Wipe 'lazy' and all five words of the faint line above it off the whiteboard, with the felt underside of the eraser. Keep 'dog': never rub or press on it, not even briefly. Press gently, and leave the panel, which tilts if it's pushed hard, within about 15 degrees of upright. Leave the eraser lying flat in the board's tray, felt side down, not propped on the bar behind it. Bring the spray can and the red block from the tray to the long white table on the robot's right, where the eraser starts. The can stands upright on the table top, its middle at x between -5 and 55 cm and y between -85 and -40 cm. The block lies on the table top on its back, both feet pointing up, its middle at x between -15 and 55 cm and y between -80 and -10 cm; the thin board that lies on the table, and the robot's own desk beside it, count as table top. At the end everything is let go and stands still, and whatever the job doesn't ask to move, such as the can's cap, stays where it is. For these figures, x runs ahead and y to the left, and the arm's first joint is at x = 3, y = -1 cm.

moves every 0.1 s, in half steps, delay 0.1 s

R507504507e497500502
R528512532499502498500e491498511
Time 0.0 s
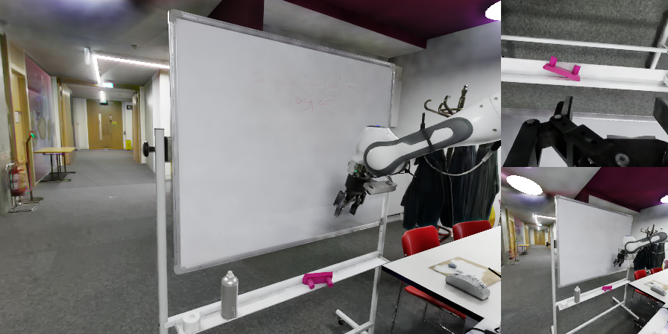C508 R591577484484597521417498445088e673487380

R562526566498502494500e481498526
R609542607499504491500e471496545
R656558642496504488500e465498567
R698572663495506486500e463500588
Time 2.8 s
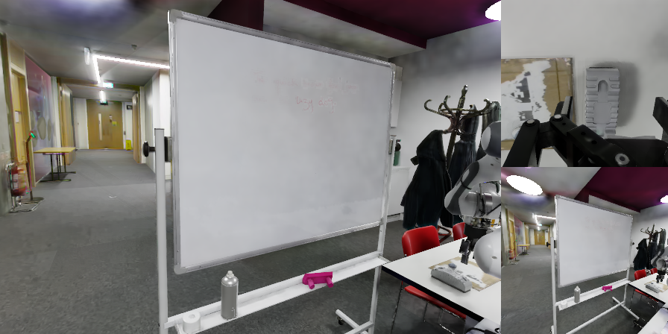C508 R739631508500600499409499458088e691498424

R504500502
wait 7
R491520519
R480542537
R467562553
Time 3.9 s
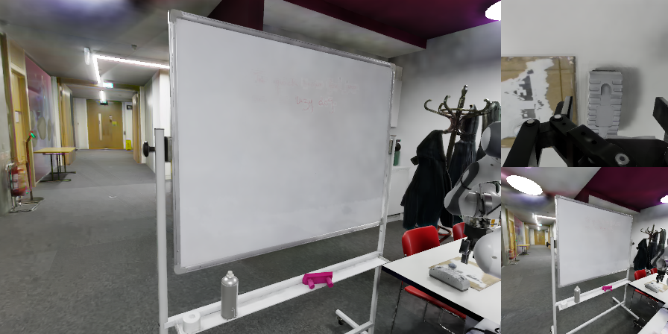C508 R739632509500600500410500457088e692499426

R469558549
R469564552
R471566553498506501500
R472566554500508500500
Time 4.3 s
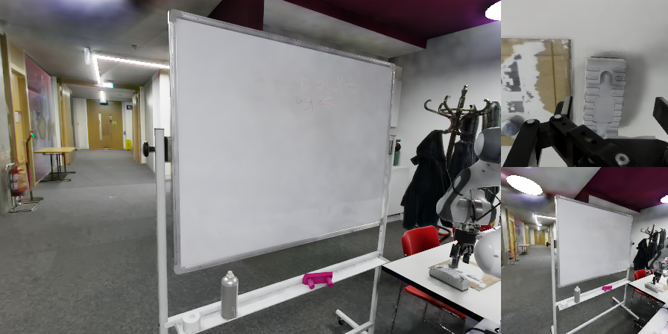C508 R734641516500600500410500456088e693504433

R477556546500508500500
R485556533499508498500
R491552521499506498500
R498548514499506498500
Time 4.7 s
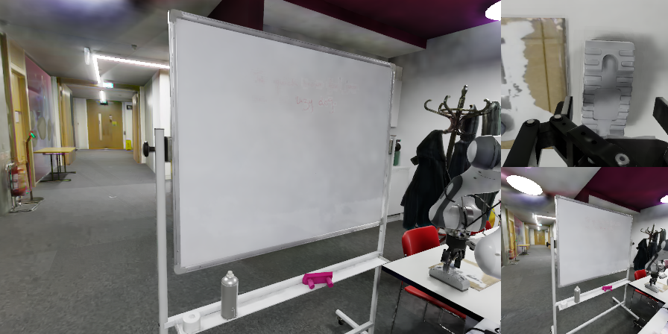C508 R731650521500600500410499456088e694509439

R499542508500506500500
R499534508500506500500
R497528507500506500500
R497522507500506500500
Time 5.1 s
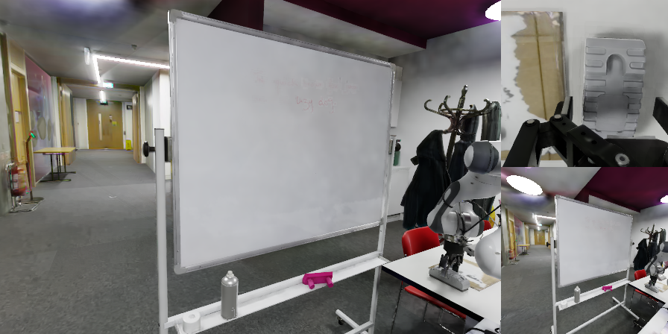C508 R731656522499600500410499456088e696513443

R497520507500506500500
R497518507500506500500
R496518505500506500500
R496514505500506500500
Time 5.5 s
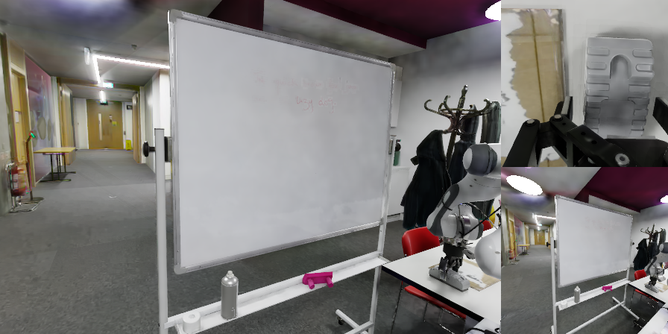C508 R731659522499600500410499456088e696515444

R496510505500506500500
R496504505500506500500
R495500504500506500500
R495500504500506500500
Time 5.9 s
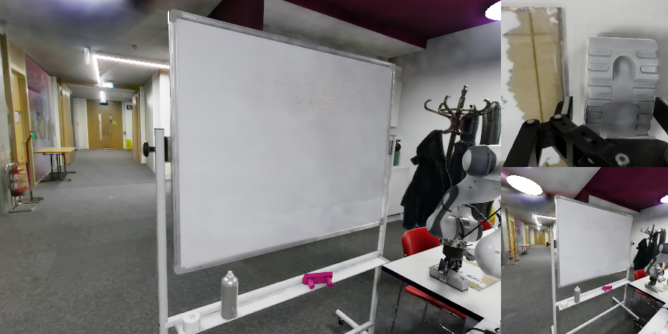C508 R731660522499600500410499456088e697516445

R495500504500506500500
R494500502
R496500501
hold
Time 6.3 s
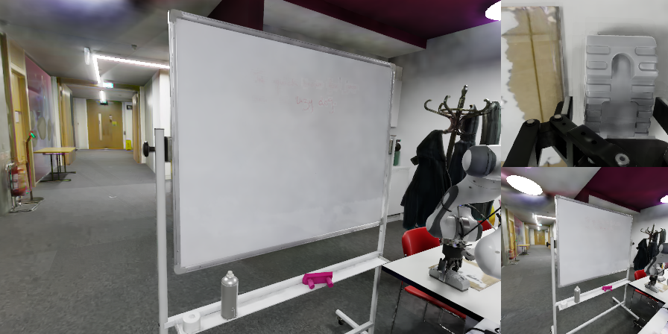C508 R731660522499600500409499458088e697516445

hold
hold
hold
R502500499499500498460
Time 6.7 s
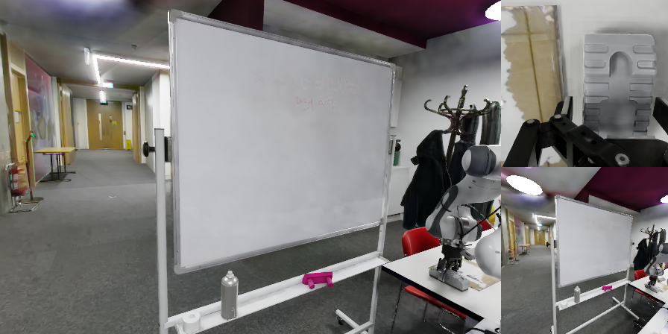C508 R731660523499600500409499459088e696516445

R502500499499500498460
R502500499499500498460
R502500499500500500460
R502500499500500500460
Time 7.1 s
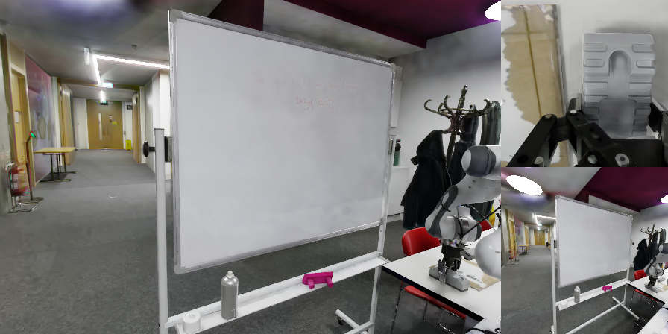C508 R730660523500600500409499459061e696516445

R503500498500500500460
R503500498500500500460
R503500498500500500460
hold
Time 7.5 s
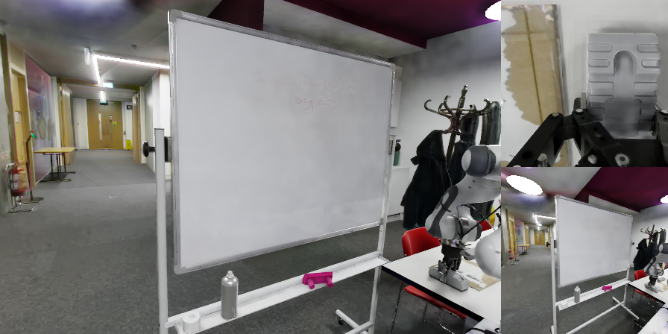C508 R731660523500600500409500459056e696516445

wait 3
R499464498
R499430498
R497396500
R495368496
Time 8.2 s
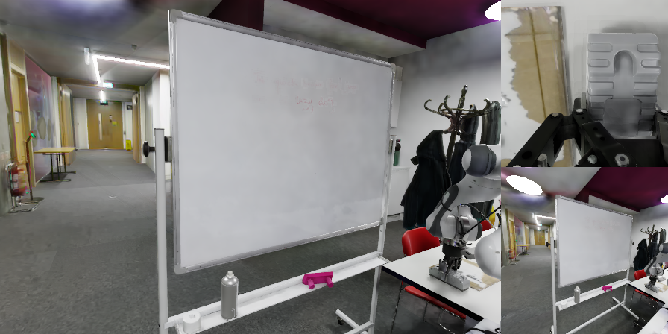C508 R732657524500600501409501459056e696514443

R491388491
R489420485
R486456481
R485482479
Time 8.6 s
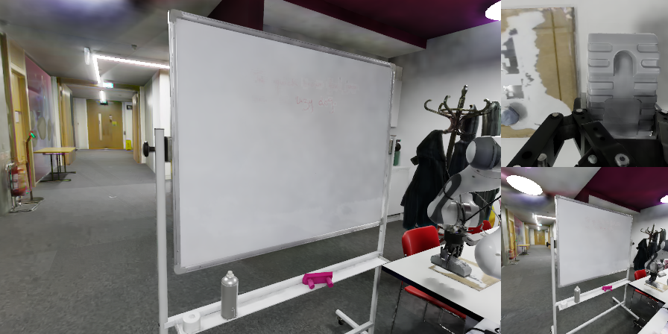C508 R733644525501600501409501459056e694509439

R485490479
R487488482
R488486487
R491484491
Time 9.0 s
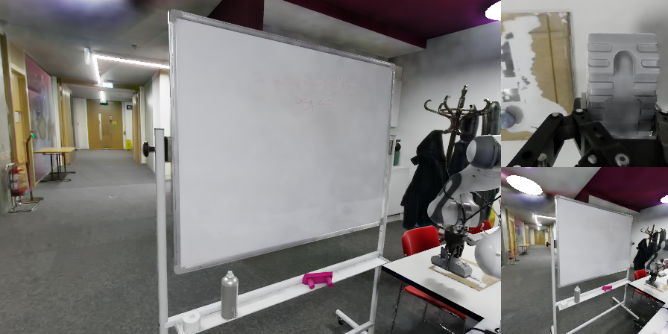C508 R732644523500600500409500459056e693508438

R494486495
R496492498
hold
hold
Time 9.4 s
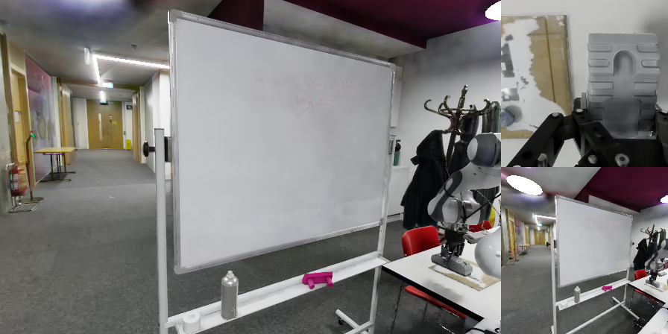C508 R731642522500600499409500459056e693507437

R500504503
R500504503
R501504504
R501504504
R501504504
R501504504
R501504504
R501504504
R502504503
R502504503
R502504503
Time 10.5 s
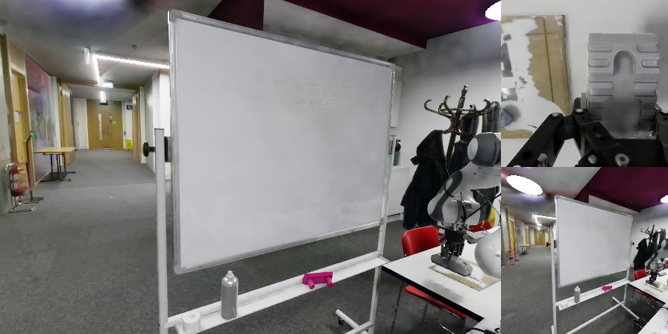C508 R730642522500600499409499459056e692506437

R502504503
R504502505
R504500505
R504500505
R497484520504500499490e496496498
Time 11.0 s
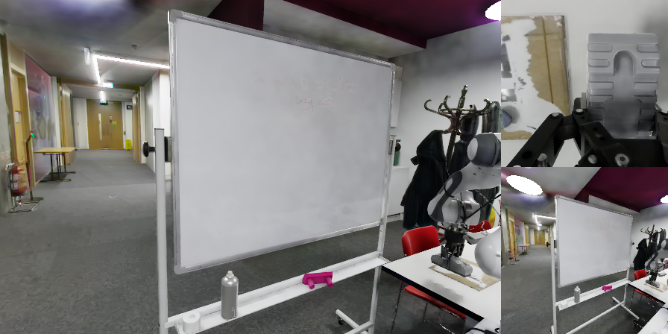C508 R731643522499600499409499459056e692506437

R476440556516500498490e481484487
R442372611533500498490e457464467
R395284659553500499490e431440439
R405308622543498498490e438444441
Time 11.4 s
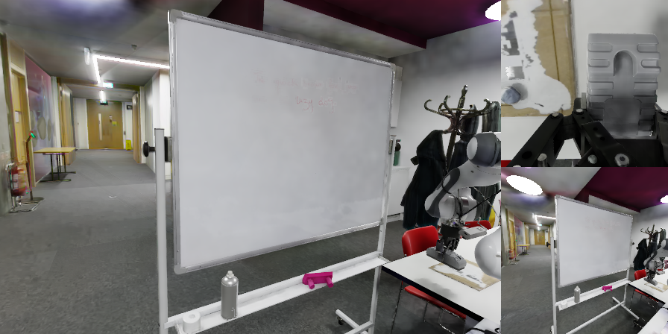C508 R726632536499599513409505460056e689504435

R366242628556498502490e424430412
R405314573538500502490e446448428
R358238590555500508490e437442402
R395308556541500505490e455458424
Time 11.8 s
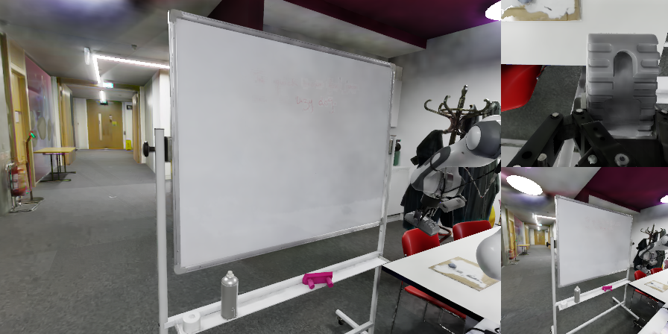C508 R708598555497593537409513460056e681497426

R335214565559498514490e443450390
R376286533543500511490e460462413
R317190523560496521490e453458376
R368272501544498517490e469470402
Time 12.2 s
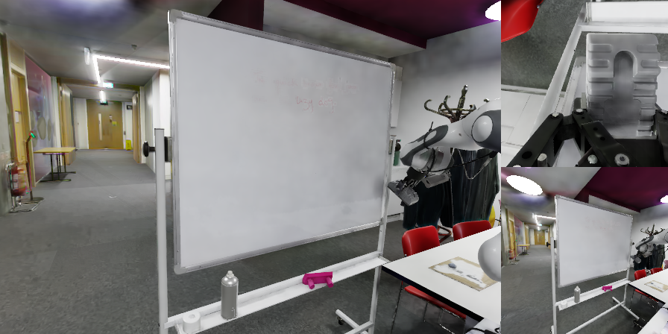C508 R686560566490579560410518461056e674491413

R318182473560494528490e469470367
R369272466542498521490e481480398
R329194426556492534490e484484368
R379284432539496526490e492490400
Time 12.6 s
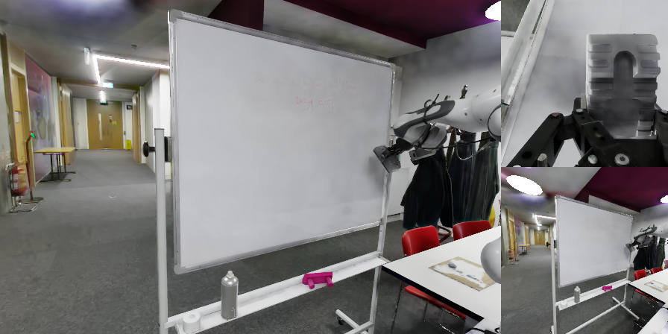C508 R662518564479558579409518462056e670488398

R350218386550490538490e501496374
R399304408535492529490e504500406
R379250363544488540490e513506385
R421330394528492529490e512506417
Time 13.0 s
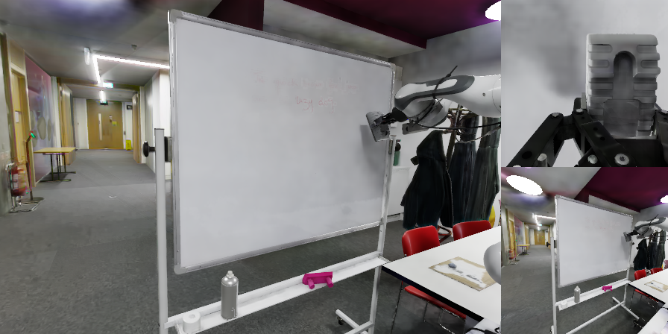C508 R642481551466534588409513460056e669487384

R410294358536488536490e522512403
R418288335536484540490e529518400
R441340370526488533490e524516424
R455362372522488531490e526518430
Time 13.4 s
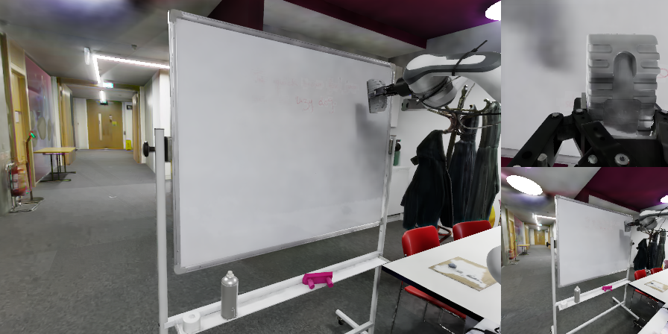C508 R628449530455510589411506455056e671488372

R476410409515492524490e521514450
R488450445507496517490e516508471
R496480474503498510490
R501498492499500508490
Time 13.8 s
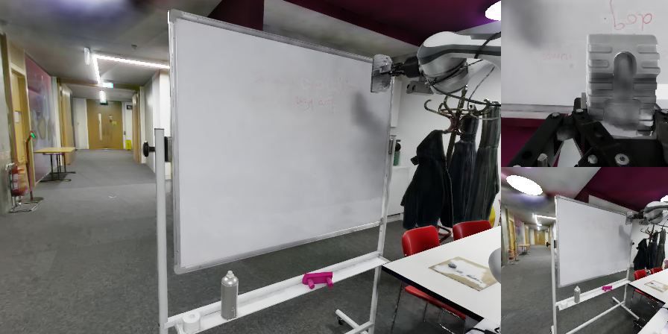C508 R625438519452501588413503452056e674490365

R503504500497502507490
R503504500497502507490
R503504500497502507490
R503504500
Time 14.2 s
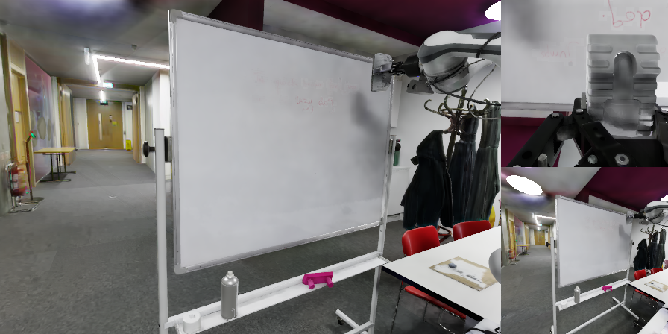C508 R625438519452500588412501452056e674490364

R503504500
R504502499
R503502498
hold
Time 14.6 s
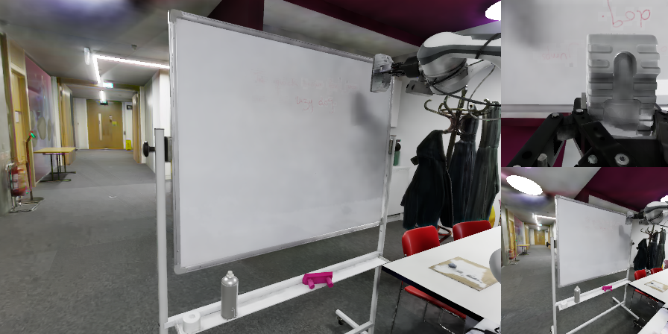C508 R625438519452500588412499452056e674490364

hold
hold
R499496506e499498506
R495488528e494492529
R493476562e484484563
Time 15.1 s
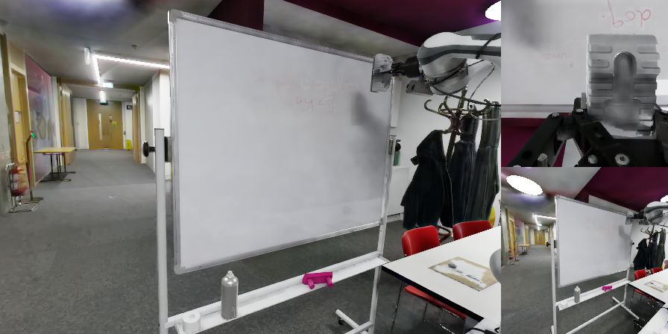C508 R626438519452500588412499452056e674490366

R487464605499498498490e474476607
R484454649e462474653
R485456685e456480689
R492464708496498498490e454492710
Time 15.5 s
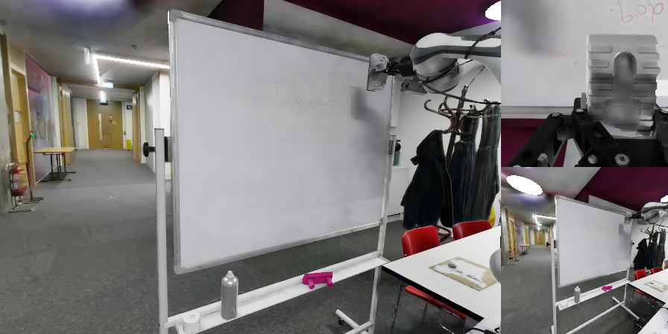C508 R624435532452501588412499452056e672488378

R501476714e455508719
R508486703e462524712
R513492683499498498490e470536694
R513494648e477540664
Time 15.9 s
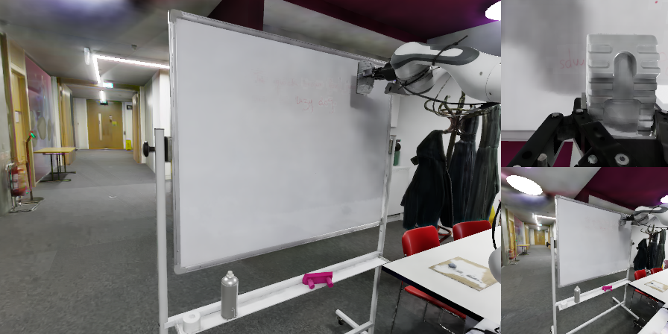C508 R625436559453503588412499453056e667488401

R510490606e485536624
R507484564e492528582
R503480532
R501480514
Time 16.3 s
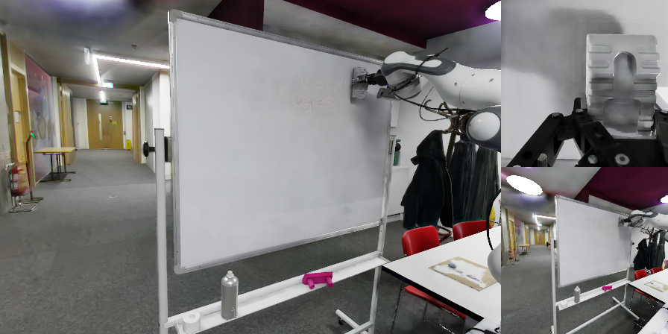C508 R626437571454503589411499454056e665491415

R500482507
R500488507
R501494509
R503498510
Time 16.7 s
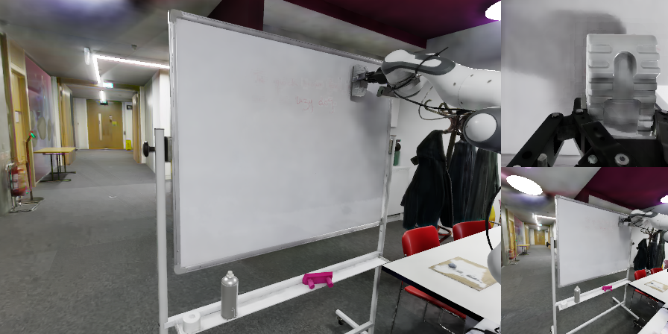C508 R626435571453502588412500453056e664492416

R503500508
R499500506
hold
hold
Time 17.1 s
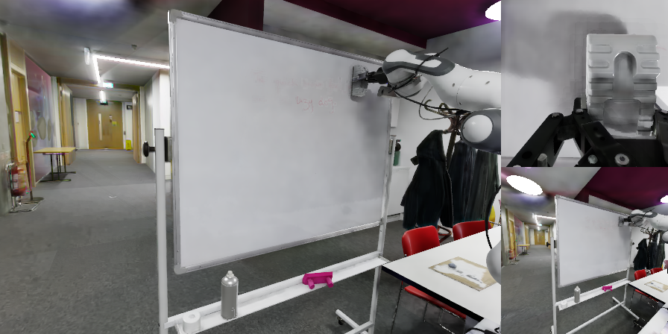C508 R626435573452503588412500452056e665493418

R498500497
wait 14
R500502500
R498502501
R498500504
R496500505
R496500508
R494500512499500498490
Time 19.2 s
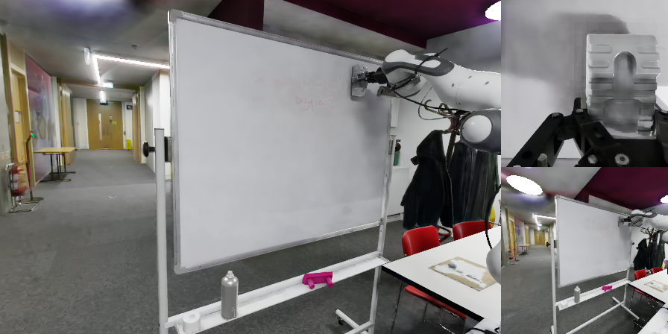C508 R626435573452503588412499452056e665493419

R492500513
R492500516
R491498519
R492496520
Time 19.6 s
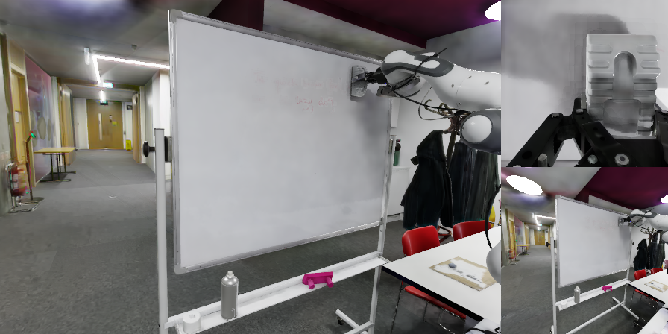C508 R626435573452504588412500452056e664493419

R491496521
R492494523
R490492524
R490490524
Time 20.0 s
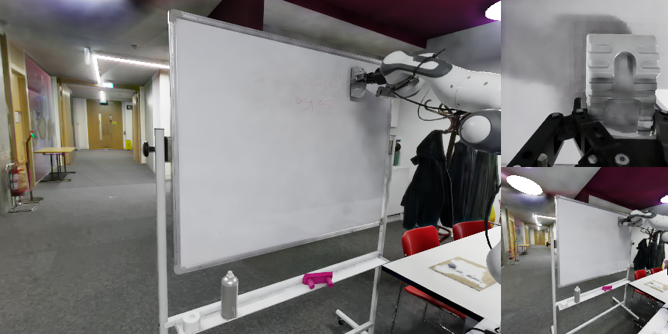C508 R625436574452505588412500452056e664493419

R490490524
R490490524
R491490526
R491490526
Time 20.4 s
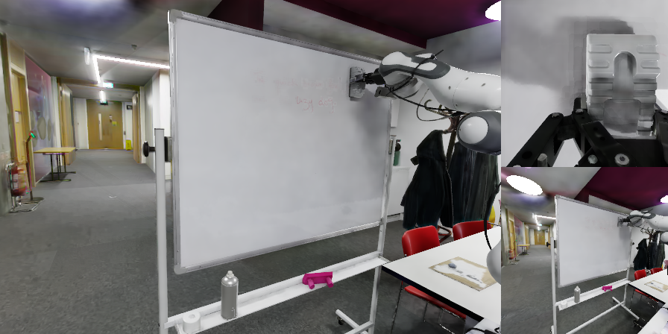C508 R624436575452505588412500452056e664494421

R490490527
R500500500500500500490
R500500500
hold
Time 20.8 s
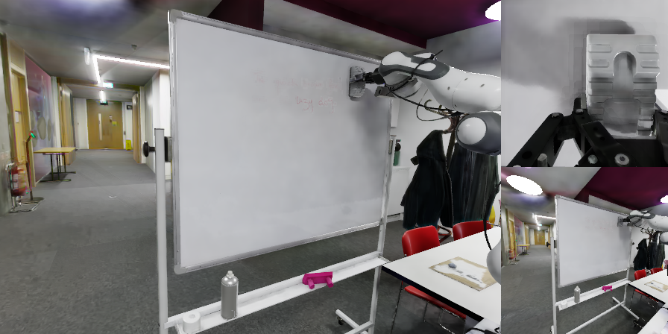C508 R624436575452505588412500452056e664494421

hold
R492500496
R481500494503500500490
R461500486
R446500480
R426500472
R413502464
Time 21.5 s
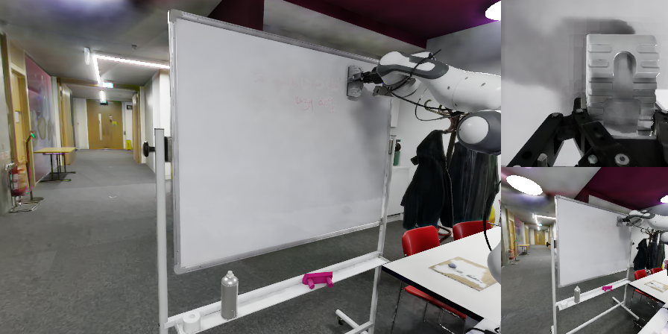C508 R619435572452505588412500452056e663493419

R429504473
R426506469
R423508469
R440508479
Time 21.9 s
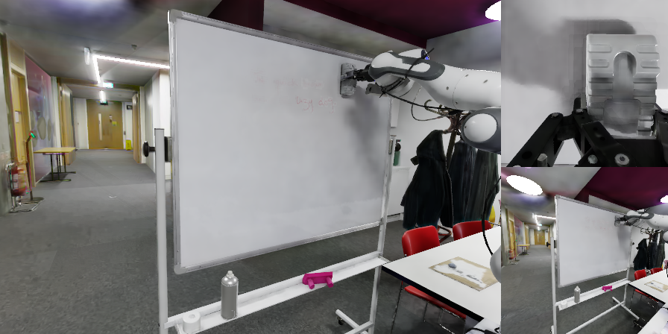C508 R609435566452505588412500452056e661492416

R430508474
R423508474
R435506485
R424506480
